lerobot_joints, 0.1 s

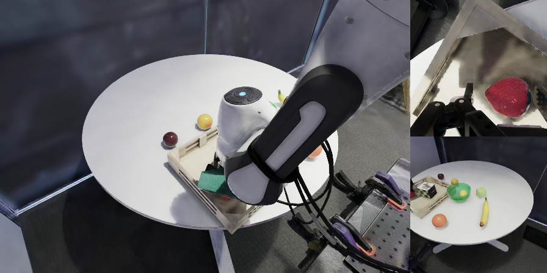R joints 39 32 -10 -133 19 163 71, 447 222 25, -2 -1 -100, 84 54 -2, 72. Camera 225 498 612, 54 -44 -71, -62 -78 1
{"j1.pos": 39.4, "j2.pos": 32.4, "j3.pos": -9.8, "j4.pos": -132.5, "j5.pos": 19.3, "j6.pos": 162.7, "j7.pos": 70.8, "grip.pos": 82}

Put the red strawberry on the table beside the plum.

{"j1.pos": 39.9, "j2.pos": 32.5, "j3.pos": -10.1, "j4.pos": -132.7, "j5.pos": 19.7, "j6.pos": 163.9, "j7.pos": 72.1, "grip.pos": 36}
